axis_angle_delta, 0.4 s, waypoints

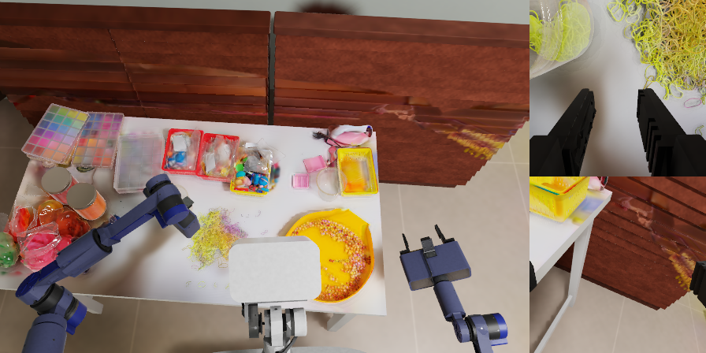R 434 -425 99, 92 1 -38, 14 -94 31, 82. L 494 236 115, 7 3 -100, -69 -72 -7, 22. Camera 79 13 1216, 44 -1 -90, -4 -100 0

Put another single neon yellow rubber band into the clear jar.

right rotation: 0.90 -0.42 0.12 0.1
left position: -13.0 -1.2 -8.6; rotation: -0.38 0.87 -0.30 3.6; gripper: 2.2
